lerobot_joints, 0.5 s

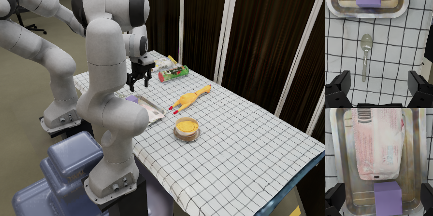R joints 25 4 19 -138 -1 134 90, 329 73 142, -10 -9 -99, -100 -1 10, 85. L joints 4 -43 -4 -174 -3 131 44, 278 254 190, 0 0 -100, -100 -8 0, 68. Camera -280 -839 862, 51 60 -62, 77 -64 0
{"right_j1.pos": 25.4, "right_j2.pos": 4.4, "right_j3.pos": 19.0, "right_j4.pos": -137.8, "right_j5.pos": -1.3, "right_j6.pos": 134.4, "right_j7.pos": 89.6, "right_grip.pos": 100, "left_j1.pos": 3.6, "left_j2.pos": -43.0, "left_j3.pos": -3.7, "left_j4.pos": -173.9, "left_j5.pos": -3.0, "left_j6.pos": 131.1, "left_j7.pos": 43.6, "left_grip.pos": 80}

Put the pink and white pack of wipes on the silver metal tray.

{"right_j1.pos": 25.4, "right_j2.pos": 4.3, "right_j3.pos": 19.0, "right_j4.pos": -137.8, "right_j5.pos": -1.4, "right_j6.pos": 134.5, "right_j7.pos": 89.8, "right_grip.pos": 100, "left_j1.pos": 3.6, "left_j2.pos": -43.0, "left_j3.pos": -3.7, "left_j4.pos": -173.9, "left_j5.pos": -3.0, "left_j6.pos": 131.1, "left_j7.pos": 43.6, "left_grip.pos": 79}
